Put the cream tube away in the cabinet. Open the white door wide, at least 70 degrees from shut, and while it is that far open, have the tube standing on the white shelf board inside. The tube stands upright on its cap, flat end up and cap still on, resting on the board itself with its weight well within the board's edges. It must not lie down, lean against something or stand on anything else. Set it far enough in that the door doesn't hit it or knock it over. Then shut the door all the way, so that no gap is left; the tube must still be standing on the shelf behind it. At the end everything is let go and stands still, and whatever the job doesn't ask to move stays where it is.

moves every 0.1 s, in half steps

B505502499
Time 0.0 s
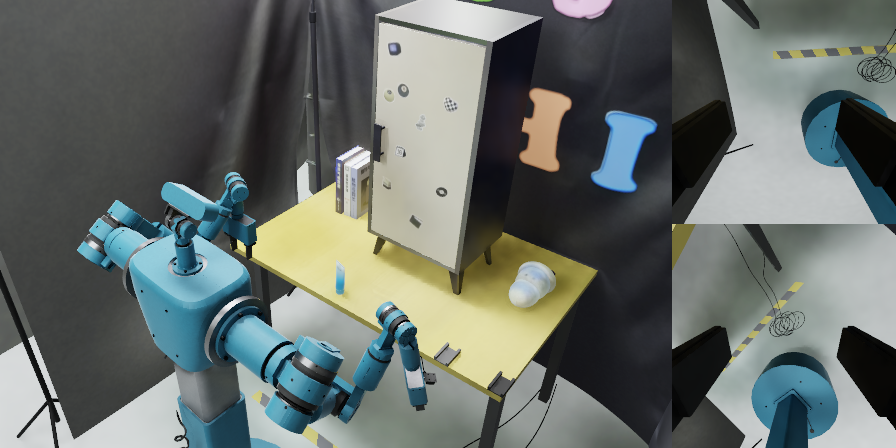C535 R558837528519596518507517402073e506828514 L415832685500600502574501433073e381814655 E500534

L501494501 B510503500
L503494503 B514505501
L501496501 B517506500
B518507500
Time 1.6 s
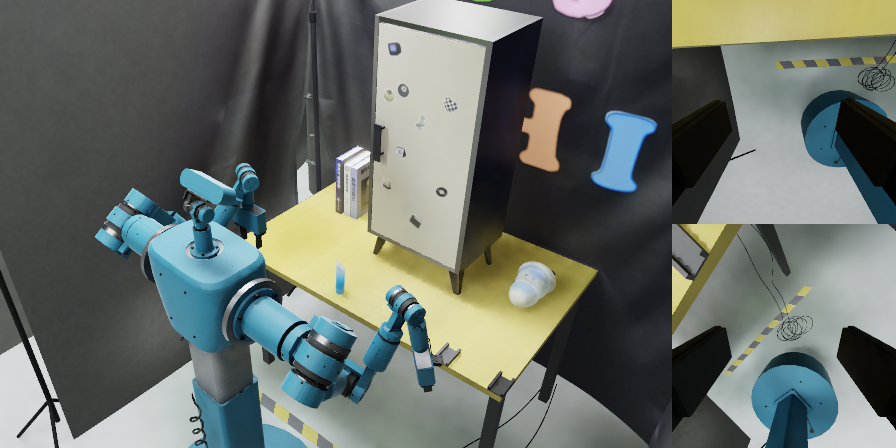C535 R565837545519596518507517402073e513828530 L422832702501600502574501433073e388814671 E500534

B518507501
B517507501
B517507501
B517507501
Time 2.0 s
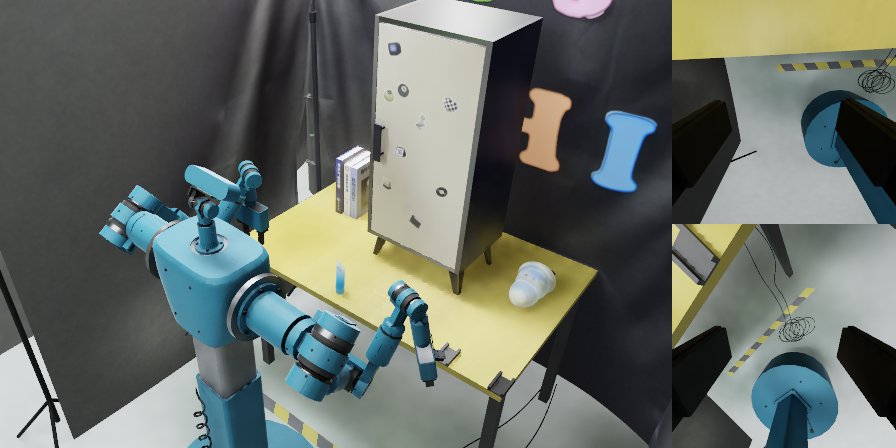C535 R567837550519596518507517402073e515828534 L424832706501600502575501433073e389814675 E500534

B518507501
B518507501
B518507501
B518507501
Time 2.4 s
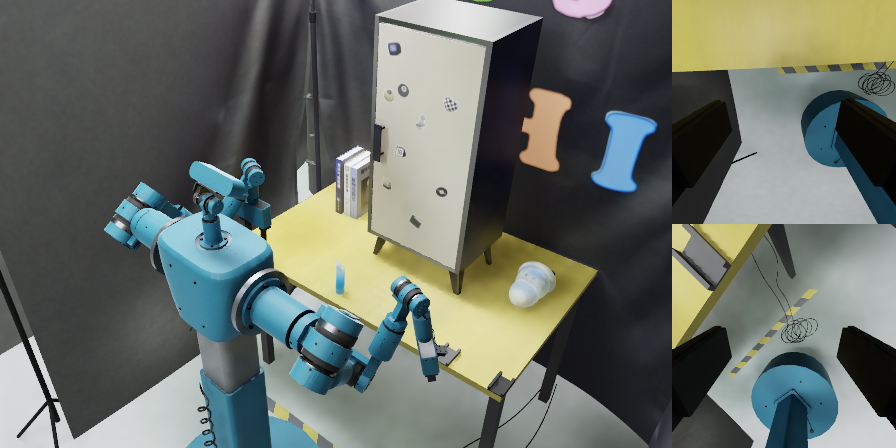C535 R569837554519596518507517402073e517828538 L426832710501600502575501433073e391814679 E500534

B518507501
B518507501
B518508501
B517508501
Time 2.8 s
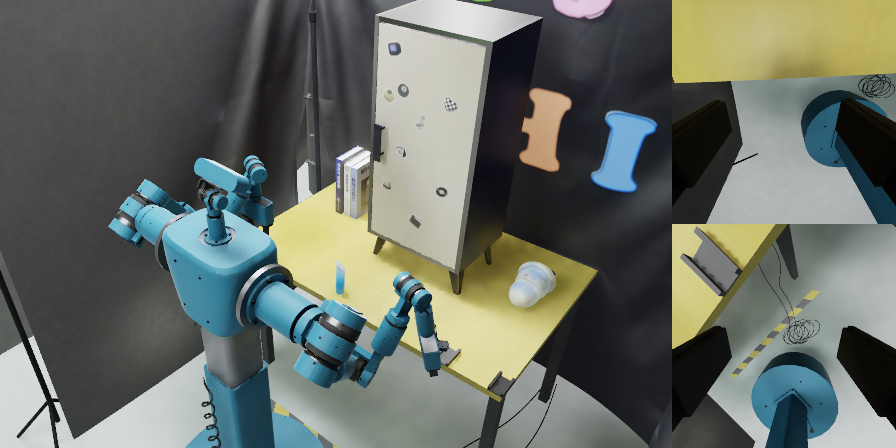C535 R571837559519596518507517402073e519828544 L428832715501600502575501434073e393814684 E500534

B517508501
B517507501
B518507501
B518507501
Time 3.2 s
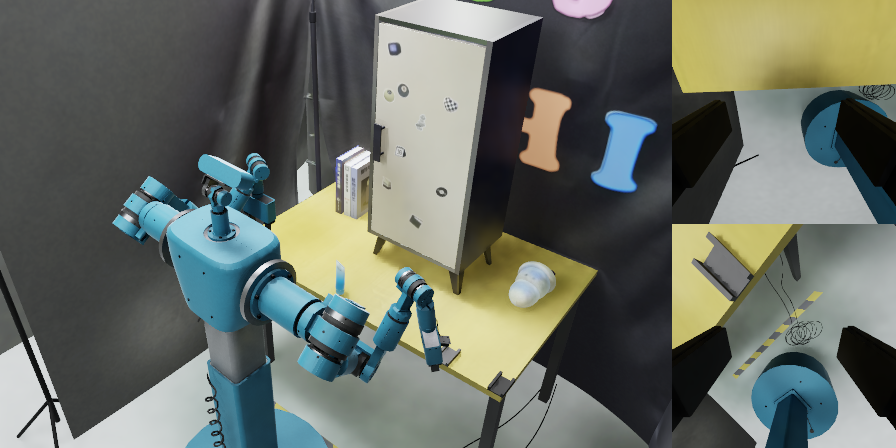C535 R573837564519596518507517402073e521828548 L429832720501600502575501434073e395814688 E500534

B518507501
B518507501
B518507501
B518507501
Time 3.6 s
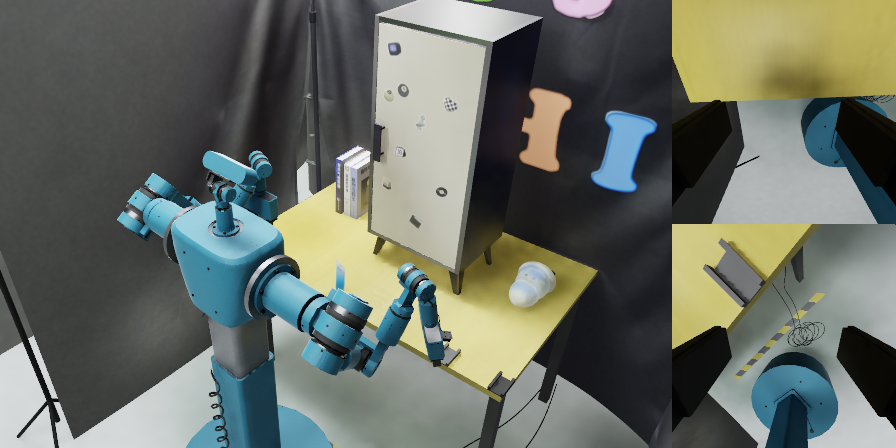C535 R574837568519596518508517402073e523828552 L431832724501600502575501434073e396814692 E500534

B518507501
B513505501
B508504500
hold
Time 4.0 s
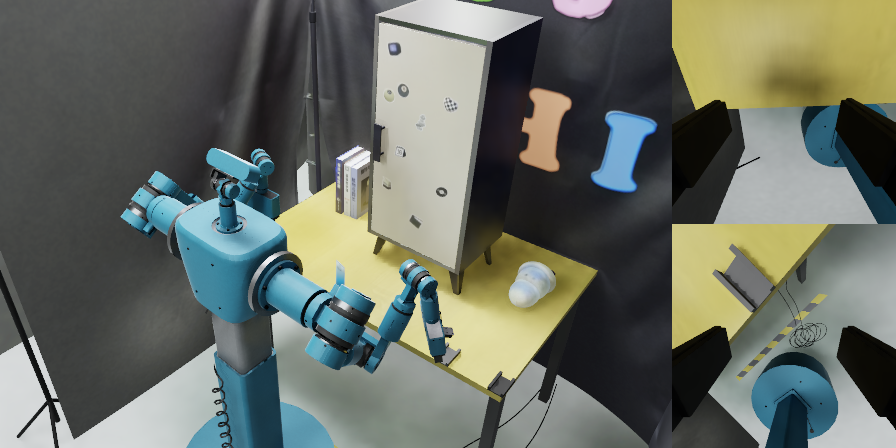C535 R576837572519596518508517402073e524828556 L432832728501600502575501434073e398814696 E500534

hold
hold
hold
R504494513503498494482 L510502502502502496494
R506490527505496490482 L518504505505504493494
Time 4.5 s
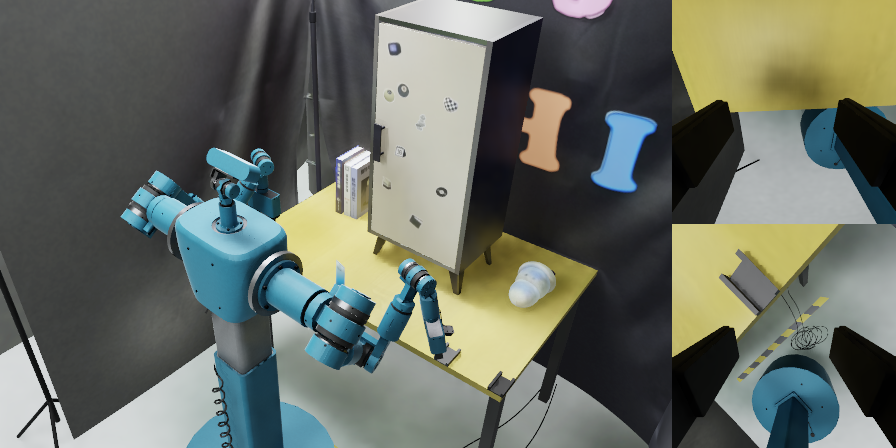C535 R577836573521596519509518402062e524828557 L433832728502600502575500434070e398814696 E500534

R510482550508494482492 L529508506508506488500
R514474569514490474500e491516473 L544510506508508482500
R509466584516488470500e493520463 L556512508510510478500
R513460591516486464500 L568514509514512474500
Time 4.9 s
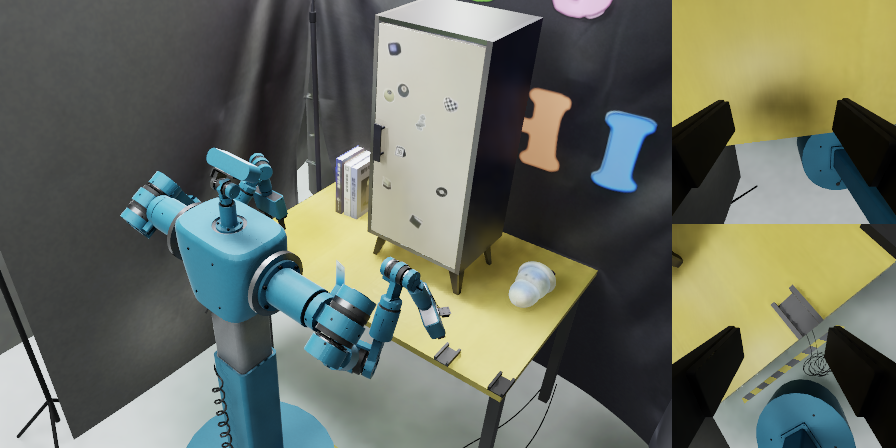C535 R580830588537588530519525405055e521830553 L443833730516598509570495429068e396817694 E500534

R504452599519486464500 L570514506515514472500
R495448602517488465500e497512473 L571512503515514472500
R488444603517486465500e516510470 L569512499515514472500
R487442598516486464500 L568514495514514474500
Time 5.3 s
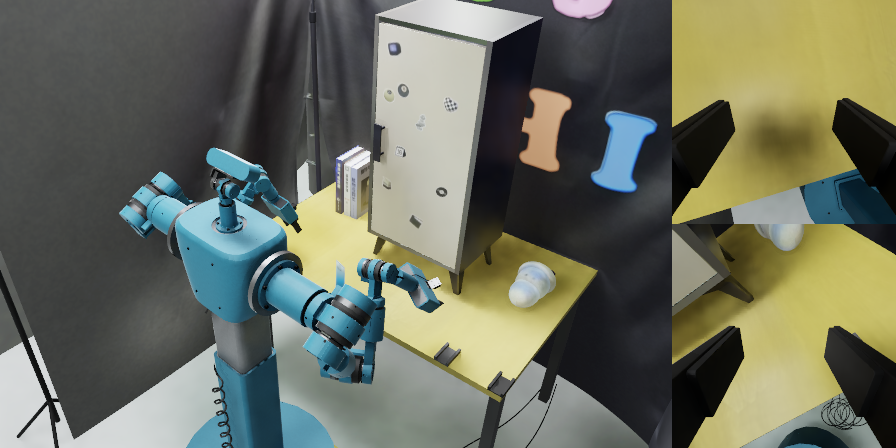C535 R579816614557566549538531413055e519832548 L461836732542589519559490420068e391825687 E500534

R477438597516488467500 L566516489513512472500
R471436596514488468500e526496493 L563516483514514471500
R467436595514488468500e541492495 L558518472515514472500
R463432590516488467500 L554516464514512474500e476542429
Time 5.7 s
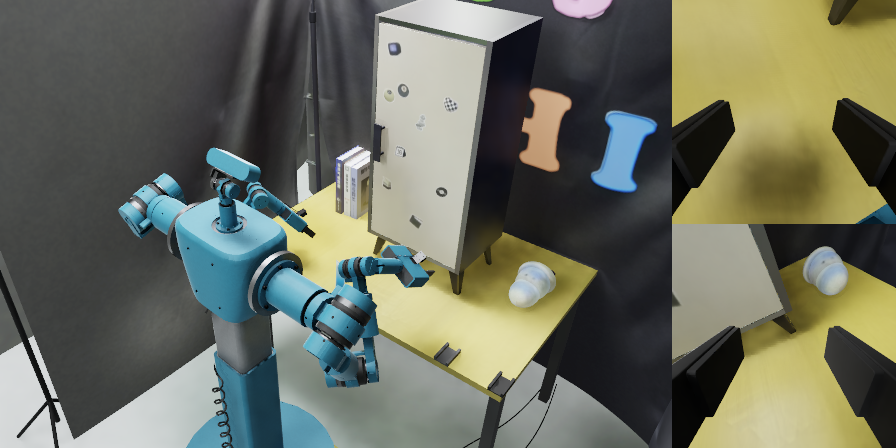C535 R572802635566544561553530421055e522831548 L476838728563574524547488413068e384833676 E500534

R456432589516488470500 L548520454513514472500e471542421
R452434587513488469500e532480520 L544520447514514471500
R448432585514488471500e541474525 L533522435514512474500
R446430584516490470500 L526524425513514472500
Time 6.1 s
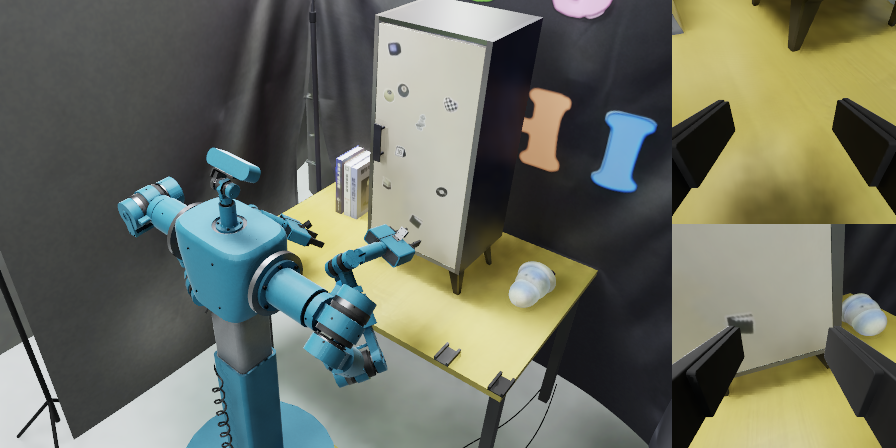C535 R562787654567520571566525430055e527827553 L485841716580555524535490407068e375841659 E500534

R441432581514490471500 L515524413513514472500
R435434578513490472500e525464542 L505524404513512475500
R434432576514490471500e530456545 L495522399511512476500e392512452
R433430575513490469500 L485520397511512476500e387504462
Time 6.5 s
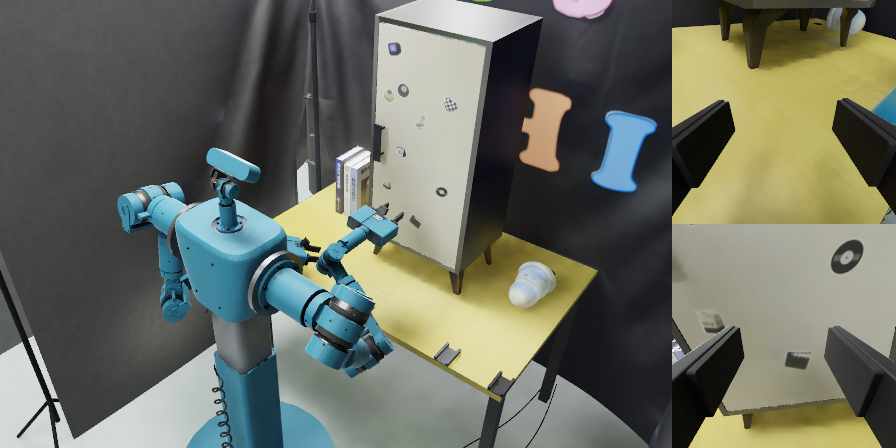C535 R549774669565500576575518437055e531821561 L487843698591536521526492404068e359845645 E500534

R429434573513490472500 L475522401512512481500
R424432571515490472500 L470522408508510485500
R432436562514490474500e519444548 L471520421506508486500
R439442555513492475500e523440546 L472518431505506490500
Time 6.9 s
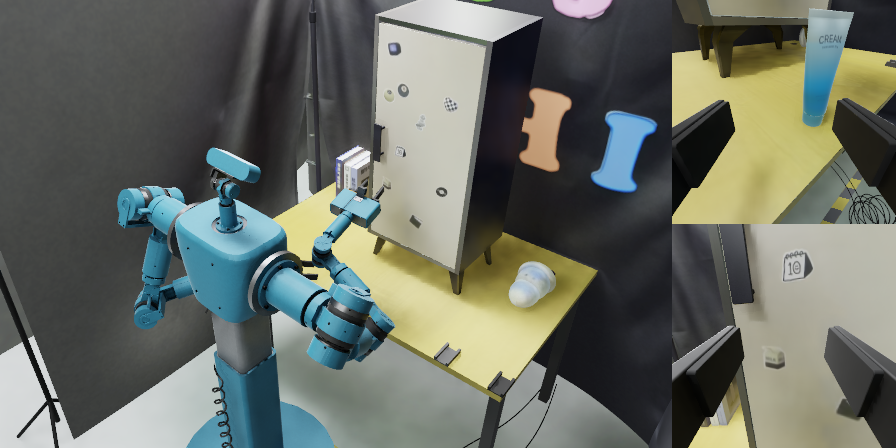C535 R532758686555477580583507445055e532810572 L481847677597520516517498401068e341844633 E500534

R452448546511494476500 L484518444503506492500
R461458538509492481500 L497518455503504492500e472494493
R477472526506496489500 L504516472
R489482518 L509514483501502499500
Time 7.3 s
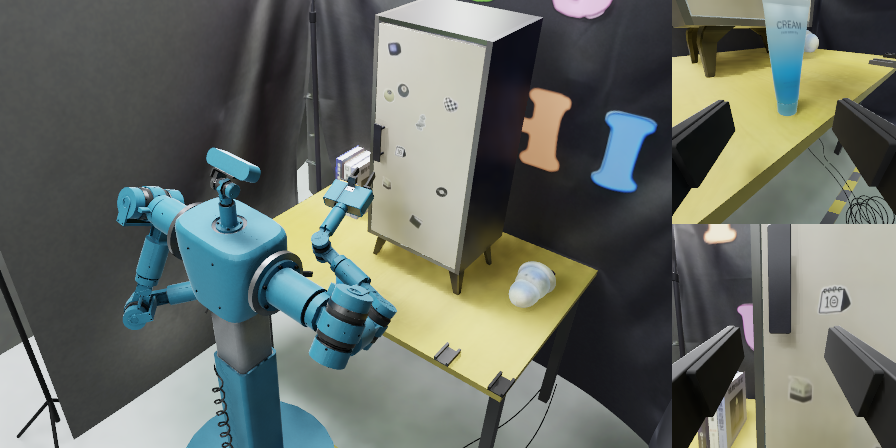C535 R525750693549466580586500448055e533803578 L480850669598515514514499401068e336842630 E500534

R495490510 L507506493
R499496501e508490503
Re508494500
hold
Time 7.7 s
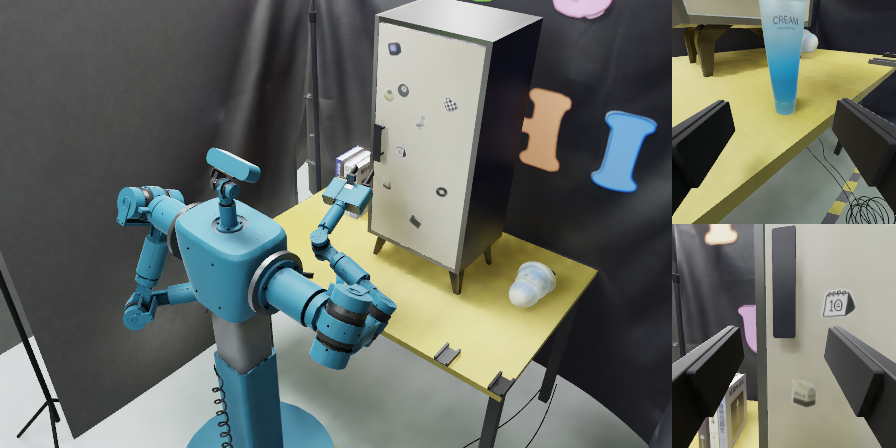C535 R525749694549466580586500448055e533801579 L481851668598515514514499401068e336843629 E500534

hold
hold
R508494515 L518502502
R516488526 L535504506
R525480539 L552502507
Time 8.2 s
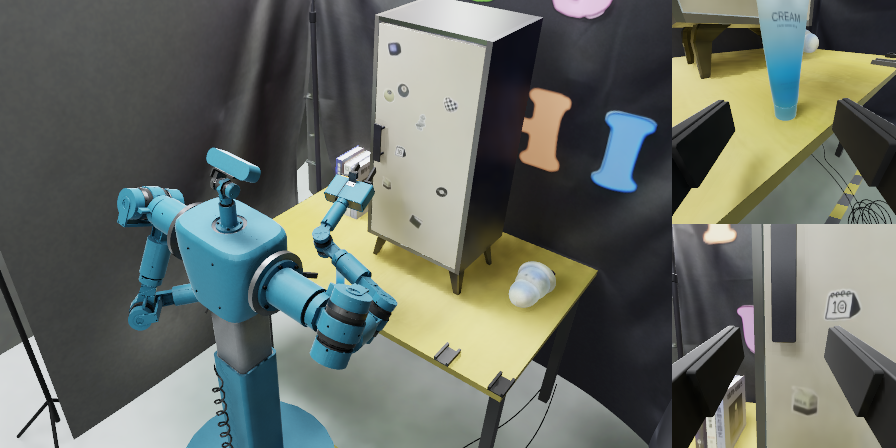C535 R527748698549466580586500448055e533798581 L486852669598515514514499401068e342844630 E500534

R532476550 L565506509
R533474548 L568504509
R530474548 L566504510
R525476539 L556504508
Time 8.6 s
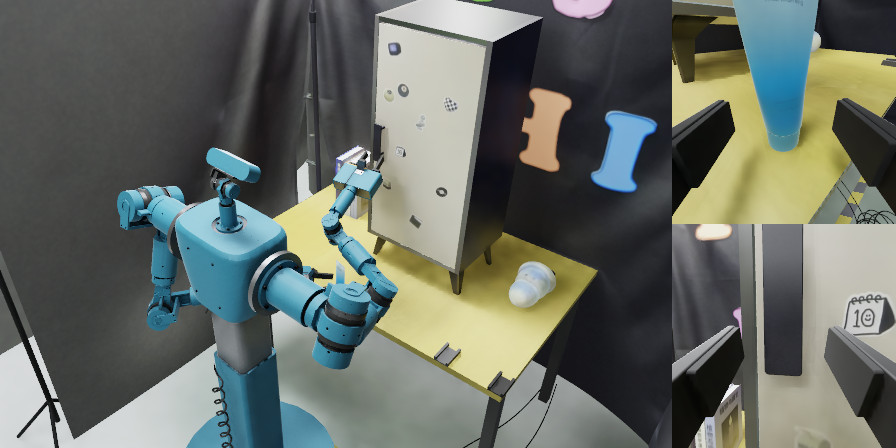C535 R534743709549466580586500448055e534790586 L500854670598515514514499401068e355845632 E500534

R521480532 L546502507
R514486525 L534502505
R509490516 L524500503
R504494507 L511500503
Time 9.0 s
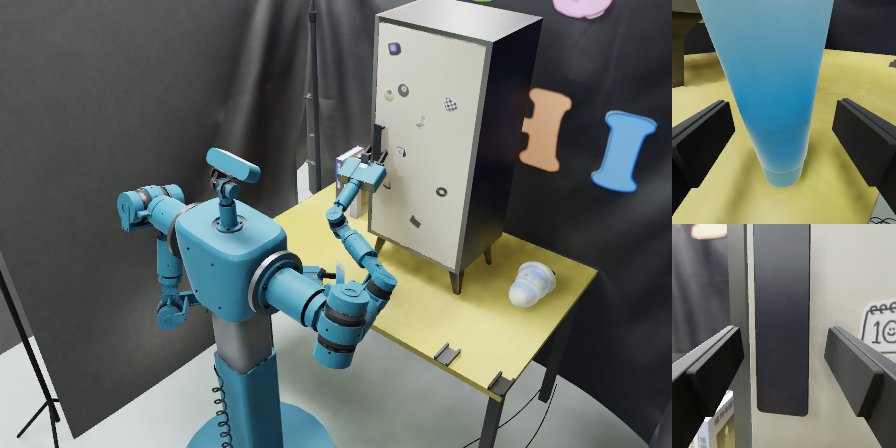C535 R537741714549466580585500448055e533786588 L507854671598515514514499401068e362845632 E500534

hold
hold
hold
R500500500500500500494 L499500499500500500494
R500500500500500500494 L497500500500500500494
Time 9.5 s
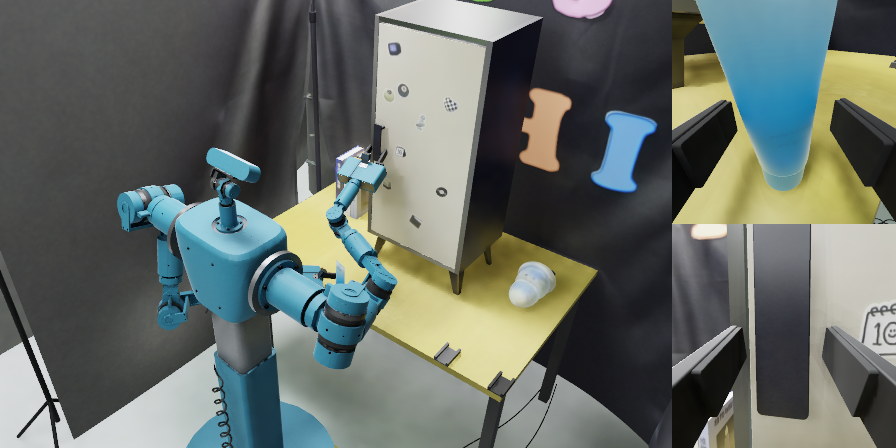C535 R537740714549466580585500448052e533786588 L507854671598515514514499401065e362845633 E500534

R500500500500500500489 L499500501500500500489
R500500500499500499489 L500500500500500500489
R500500500500500500489 L499498499500500500489
R500500500500500500489 L497500500500500500489
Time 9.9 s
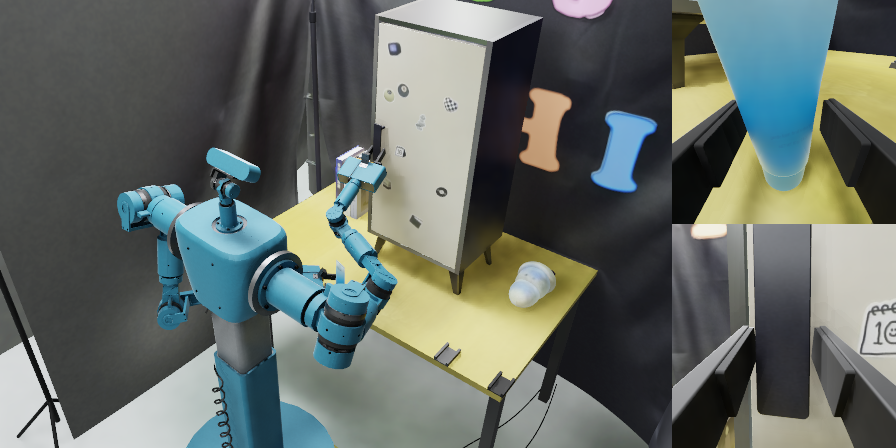C535 R537740714549466580586500448036e533786588 L507854672598515514514499401049e362845633 E500534

R499500501500500500489 L500500500500500500489
R501500501500500500489 L500500500500500500489
R500500500500500500489 L500500500500500500489
R500498500500500500494 L500500500500500500489
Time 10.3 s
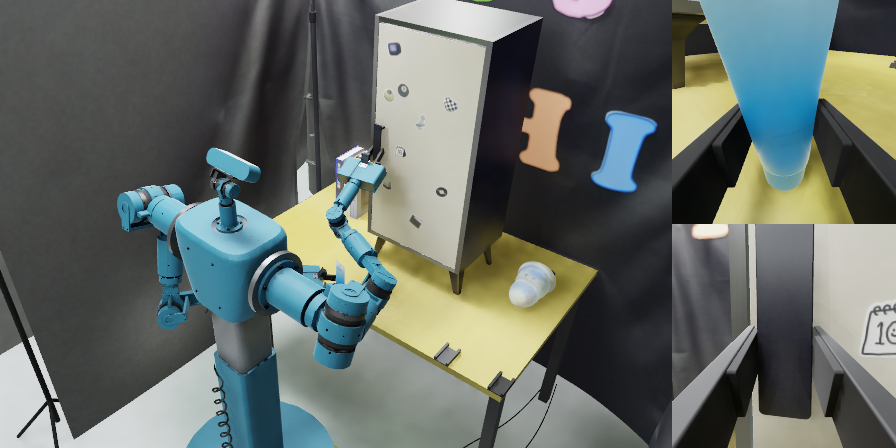C535 R537741714549466580586500448031e533786588 L507854672598515514514499401038e362845633 E500534

R500500500500500500494 L497484500500500500494
R500500500500500500494 L494472500500500500494
R500500500500500500504 L490450501500500500494
L484434501500500500504
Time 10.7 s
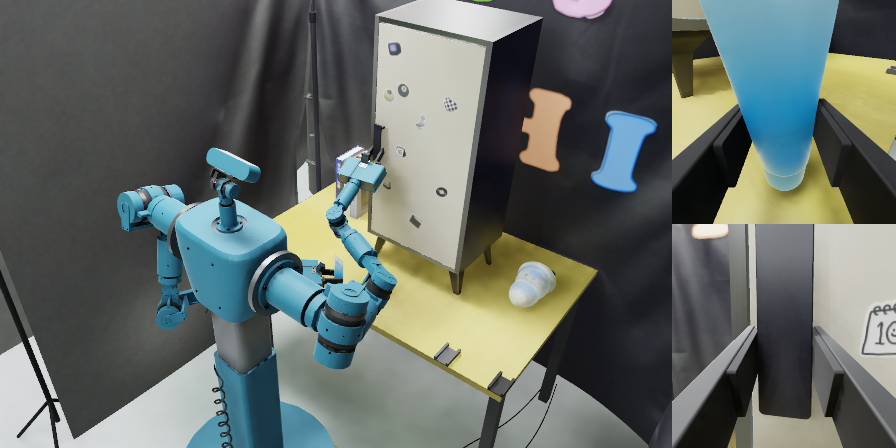C535 R537741714549466580586500448031e534786588 L505846672598516514514500401038e362845633 E500534

R493500490500496500500 L483424529500498500500
R485500481500490500500 L483420556500496500500
R480500466500486500500 L486436583501494499500e502498577
R474500453500482500500 L489456601501492499500e498496596
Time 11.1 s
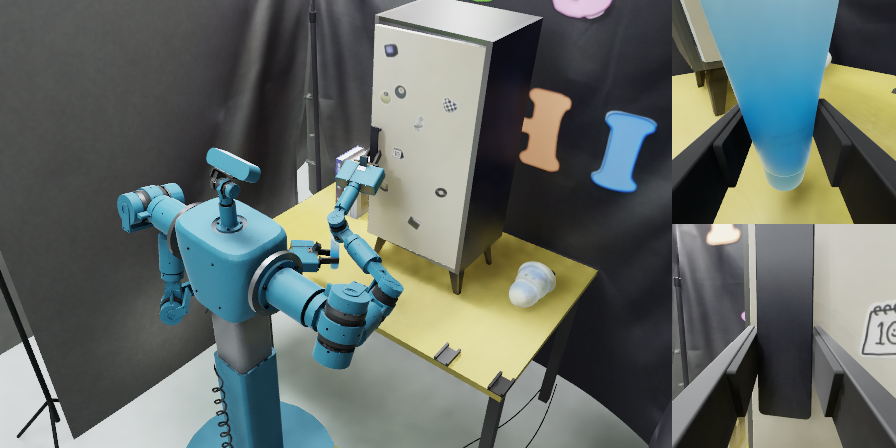C535 R533741708542466584590500456031e539791583 L502832685597516517517499402038e362845642 E500534

R468500438500476500500e539554448 L491464600503492500500
R464502425500472500500e543560437 L492466596501494499500
R466504409501468501500 L493470579501494499500
R467502398500464500500 L494476565
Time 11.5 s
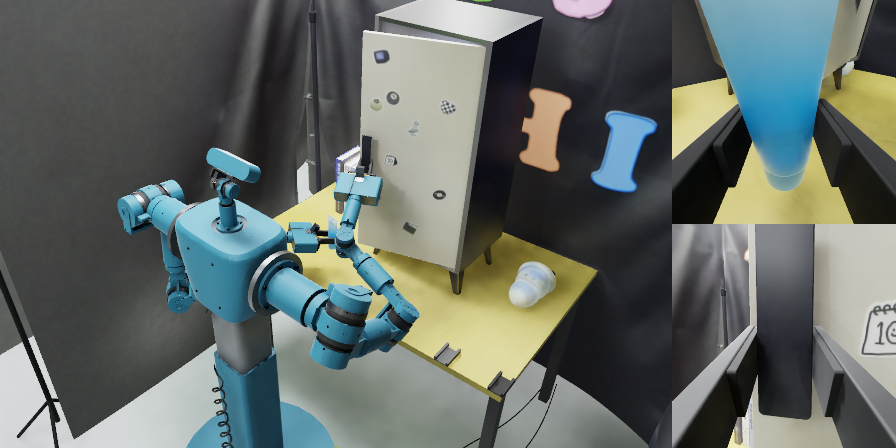C535 R525741691521466592598500478031e550802568 L500825704596515522522500402038e363843658 E500534

R478504393499462501500 L495484545500498500500e495490545
R481500387500462500500e567534396 L497488532
R493500385500464500500e565528387 L499494514
R501502385500462503500 L500498503
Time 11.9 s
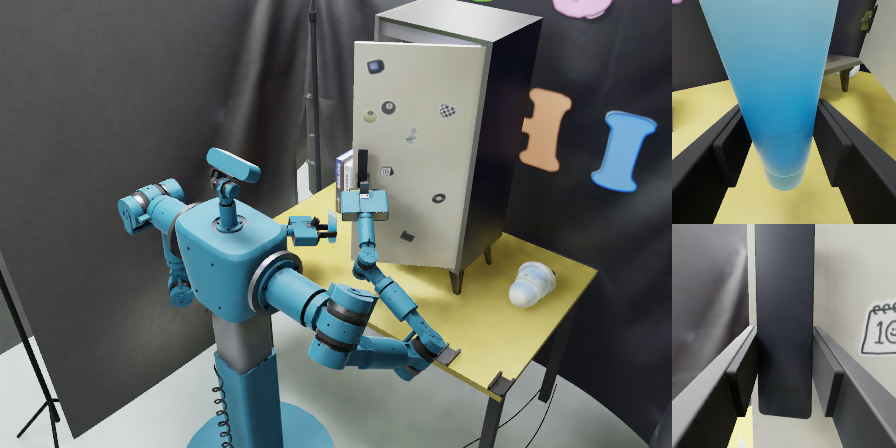C535 R521741666493466594600500507031e566807545 L500823710596515522523500403038e363842664 E500534

R510502386500462500500
R518502386500464500500
R526500387500464500500
R533502391499464501500
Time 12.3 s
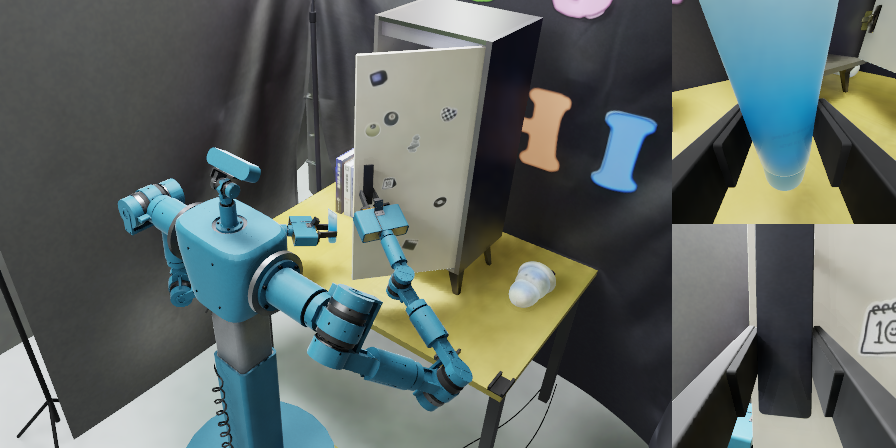C535 R524741644469466589594500533031e577806519 L500823710596515522523500403038e363842664 E500534

R544502394499464501500 Le492496512
R550500398500462500500 Le491496514
R555500409500466500500
R556502419499470501500
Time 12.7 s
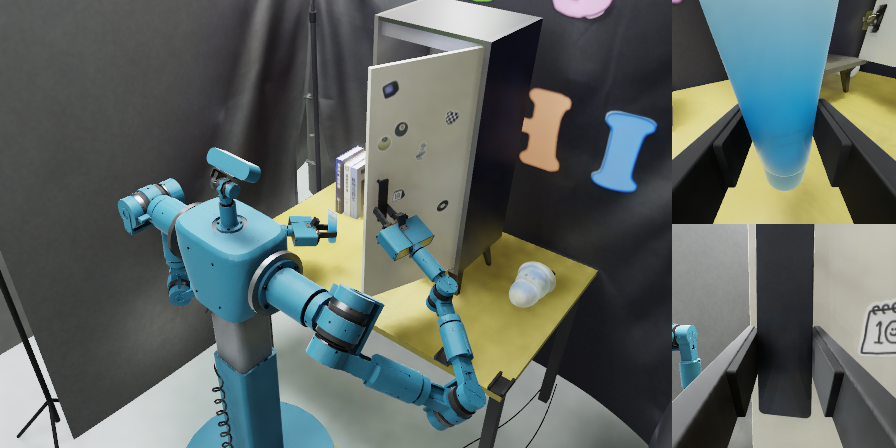C535 R534741620442466574578500562031e582801497 L500824710596515522523500403038e362841665 E500534

R548502434499474501500
R542500451499480501500
R530500467499486501500
R521498478500490500500
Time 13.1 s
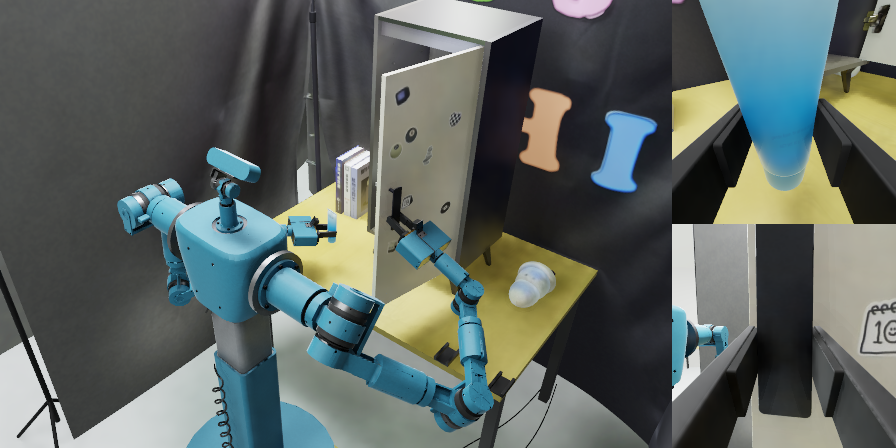C535 R541741611432466565569500572031e584797492 L499823710596515523523500403038e362841665 E500534

R511498488 Le492496512
Le494496511
hold
hold
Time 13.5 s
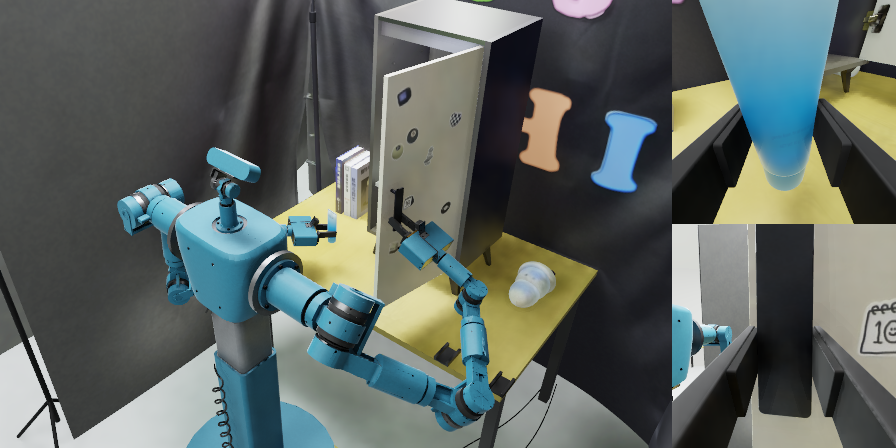C535 R542741609431466563568500574031e584796492 L499823710596515523523500403038e361841667 E500534

hold
hold
L509486498500498500507
L520474495
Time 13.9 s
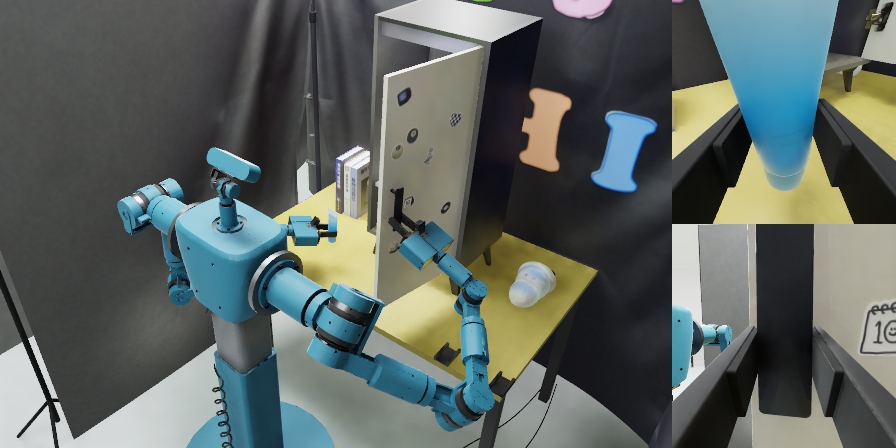C535 R542741609431466563568500574031e584796492 L500823710596516524524500403038e362841666 E500534

L539450489499498499500
L552432486500496500500
L565414482
L573404480500496497500
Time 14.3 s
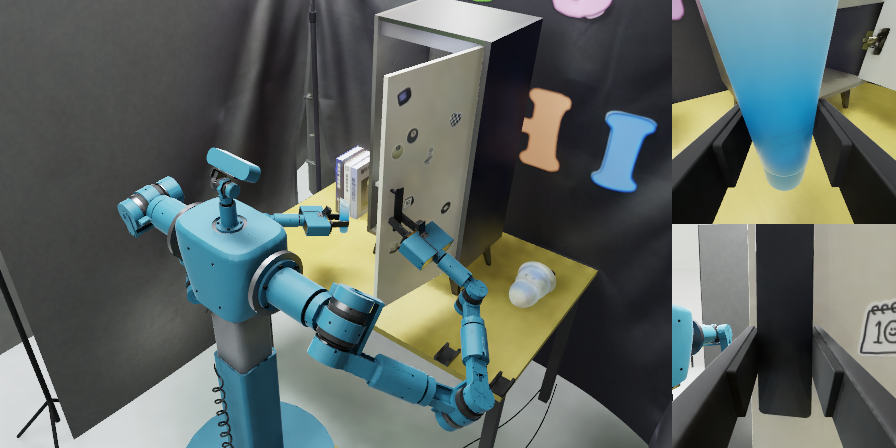C535 R542741609431466563568500574031e584796492 L512807707595516526526500404038e382838665 E500534

L573400480
L575400478499496499500e601454525
L575400481e597444536
L575400478503496497500
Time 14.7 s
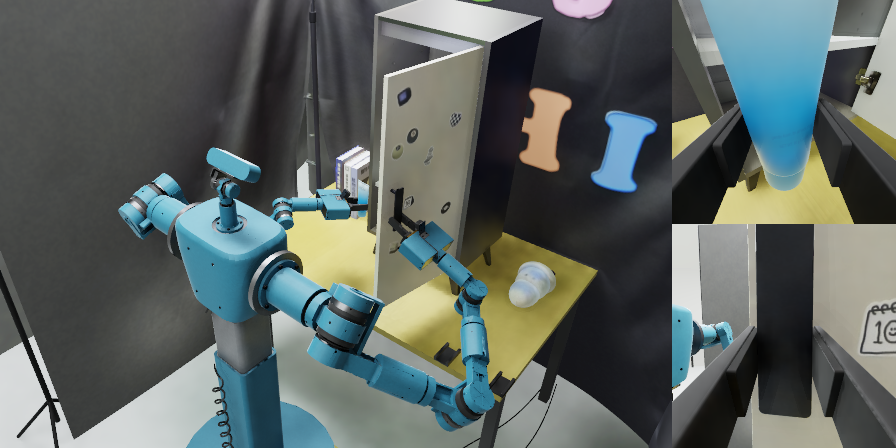C535 R542741609431466563568500574031e584796492 L526789703595516528529499404038e402830668 E500534

L575400478
L578402478500496500500e586420541
L587414492e575410556
L595426501504498499500
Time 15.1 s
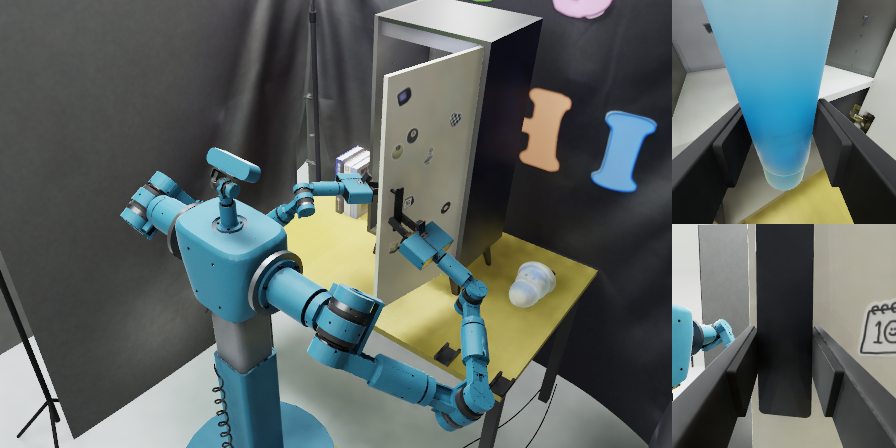C535 R542741609431466563568500574031e584796492 L547769700593516532532500405038e423811674 E500534

L604454514
L612474526e552412534
L607492532e542410540
L600500539
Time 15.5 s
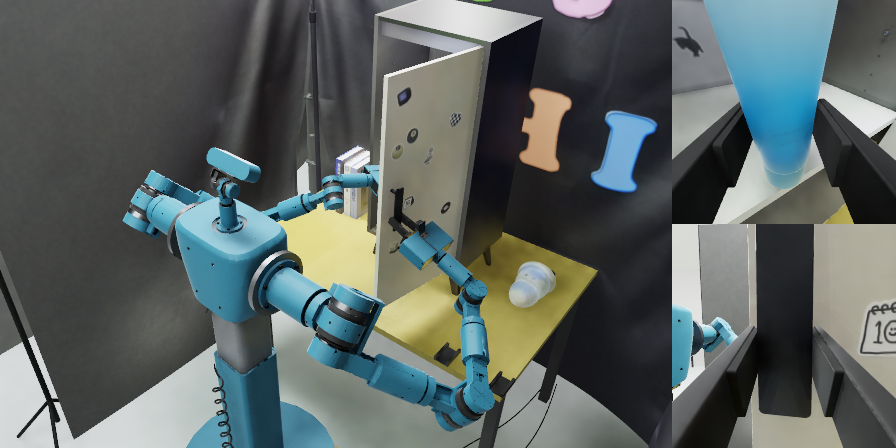C535 R542741609431466563568500574031e584796492 L571765705594515532532499405038e435794678 E500534

L585506531
L571502525e534422507
L547512517e519444515
L526520514
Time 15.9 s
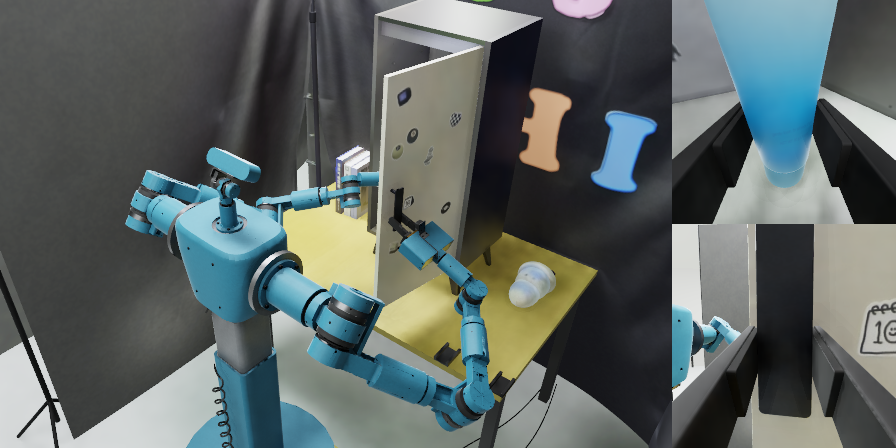C535 R542741609431466563568500574031e584796492 L584766710594515532532499405038e441781679 E500534

L514522506
L503518500
L500514500e492492524
L500516500e490490528
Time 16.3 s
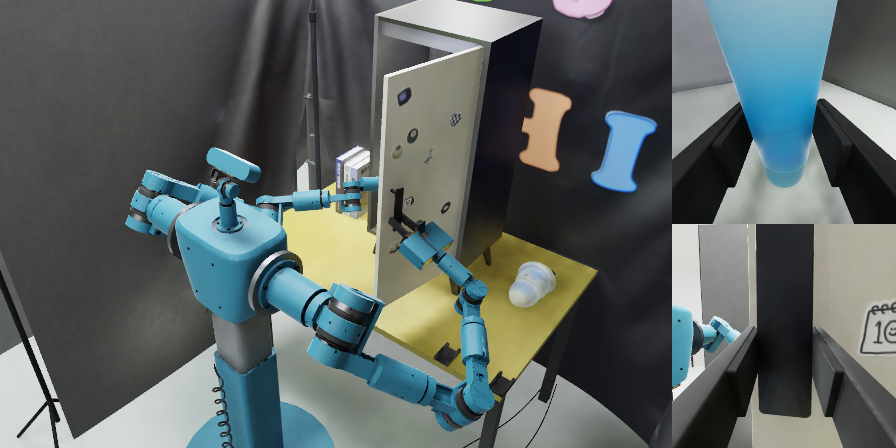C535 R542741609431466563568500574031e584796492 L585771710594515532532499405038e441780680 E500534

L498508504
hold
hold
hold
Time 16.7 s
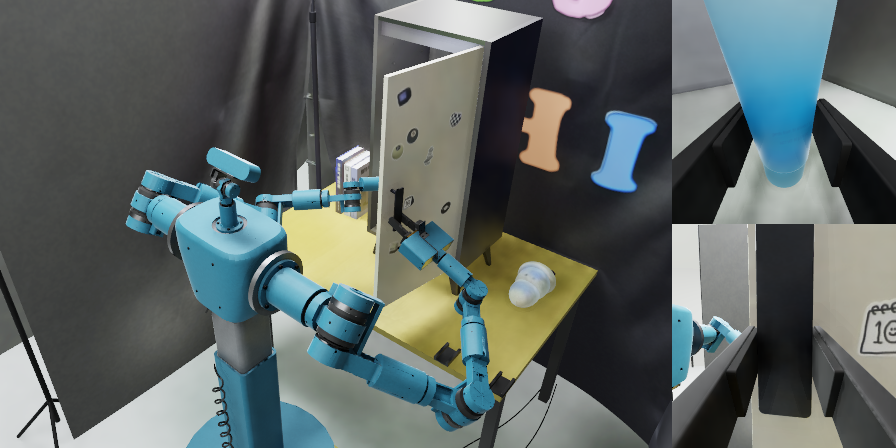C535 R542741609431466563568500574031e584796492 L585771710594515532532500405038e441779681 E500534

L499500501500498500528
L500500500500498500528
L501500499500500500517
L500498500e496486520
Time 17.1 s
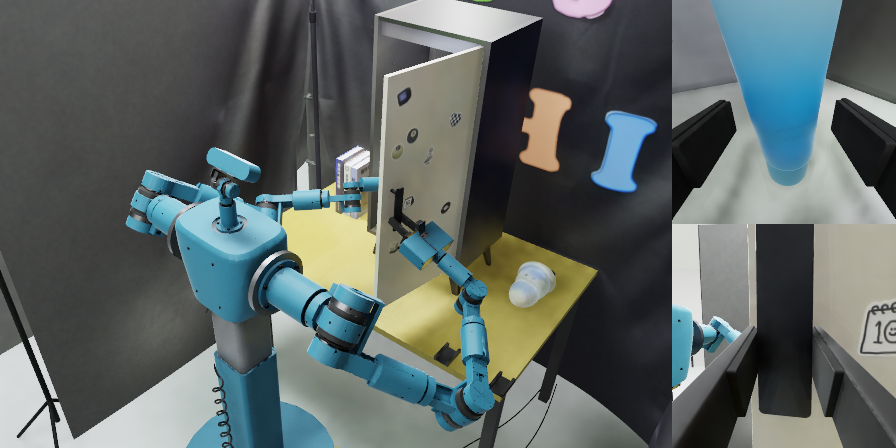C535 R542741609431466563568500574031e584796492 L585772710593515532533499406066e440780682 E500534

L489498497e486494529
L478496496
L463496485
L447494480
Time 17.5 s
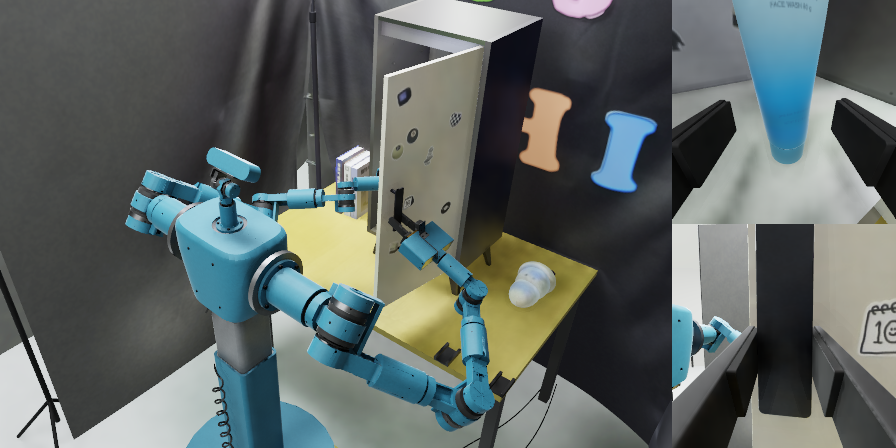C535 R542741609431466563568500574031e584796492 L579769708593515533533500406066e436782688 E500534

L432494475
L419492470
L407496466
L397500464e446568511
